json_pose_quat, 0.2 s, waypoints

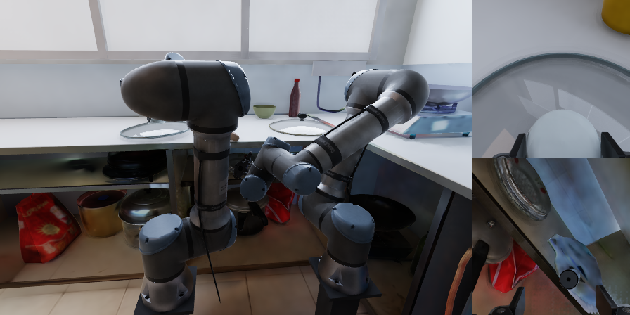R 312 -79 530, 90 -32 -29, 8 -54 84, 70. L 545 379 724, 49 41 -77, 64 -77 0, 73. Camera -554 122 935, 93 -9 -35, -10 -100 0
{"right": {"position": [0.312, -0.079, 0.530], "rotation": [0.385, 0.751, 0.285, 0.455], "gripper": 0.070}, "left": {"position": [0.545, 0.379, 0.724], "rotation": [0.114, -0.885, -0.318, -0.320], "gripper": 0.073}}

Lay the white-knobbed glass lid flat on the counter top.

{"right": {"position": [0.314, -0.081, 0.527], "rotation": [0.382, 0.756, 0.281, 0.452]}, "left": {"position": [0.547, 0.380, 0.720], "rotation": [0.114, -0.886, -0.317, -0.320], "gripper": 0.033}}
